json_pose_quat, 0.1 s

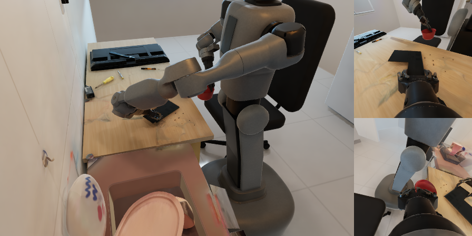R 47 -249 61, 8 72 -69, 95 16 28, 7. L 381 -156 21, -53 -54 -65, -62 77 -14, 75. Camera 562 909 754, -21 -79 -57, -97 26 0
{"right": {"position": [0.047, -0.249, 0.061], "rotation": [0.197, -0.551, -0.737, -0.339], "gripper": 0.007}, "left": {"position": [0.381, -0.156, 0.021], "rotation": [0.367, 0.272, -0.867, 0.196], "gripper": 0.075}}

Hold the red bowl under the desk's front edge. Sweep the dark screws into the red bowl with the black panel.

{"right": {"gripper": 0.000}, "left": {"position": [0.376, -0.158, 0.020], "rotation": [0.369, 0.271, -0.867, 0.197], "gripper": 0.034}}
